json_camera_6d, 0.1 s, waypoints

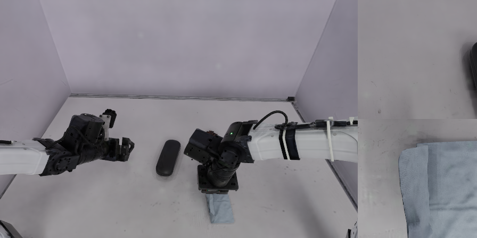R 93 203 658, -9 61 78, 100 5 8, 8. L -194 82 734, 32 -2 95, 95 8 -32, 90. Camera 661, 2 -76 -65
{"right": {"position": [0.093, 0.203, 0.658], "rotation": [-0.009, -0.787, 0.617, 0.996, 0.047, 0.075], "gripper": 0.008}, "left": {"position": [-0.194, 0.082, 0.734], "rotation": [0.067, -0.997, -0.043, 0.946, 0.077, -0.315], "gripper": 0.090}}

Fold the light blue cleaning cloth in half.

{"right": {"position": [0.099, 0.197, 0.654], "rotation": [-0.004, -0.783, 0.622, 0.988, 0.094, 0.125], "gripper": 0.000}, "left": {"position": [-0.194, 0.082, 0.733], "rotation": [0.067, -0.997, -0.043, 0.946, 0.077, -0.315], "gripper": 0.090}}
